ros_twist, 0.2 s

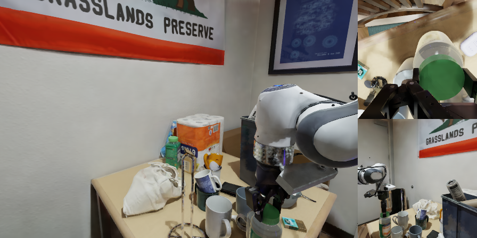R 437 126 176, -1 -9 -100, 32 94 -9, 60. Camera 268 577 526, 77 -61 -20, -62 -78 1

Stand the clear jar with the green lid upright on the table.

twist: {linear: {x: 0.002, y: -0.001, z: -0.028}, angular: {x: 0.00, y: 0.00, z: 0.00}}
gripper: {position: 0.020}
